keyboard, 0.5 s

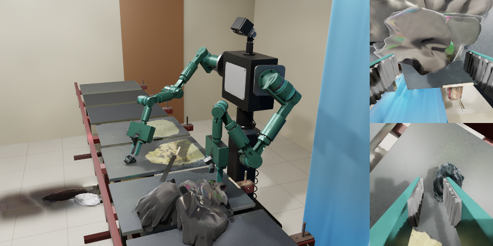R -279 797 1704, -28 87 -41, -82 0 58, 24. L 137 736 1341, 0 100 1, -31 -1 95, 80. Camera 863, 0 34 94, 100 0 0

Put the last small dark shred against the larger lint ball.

R> d143 f38 w15 i14 q9 l8 x1
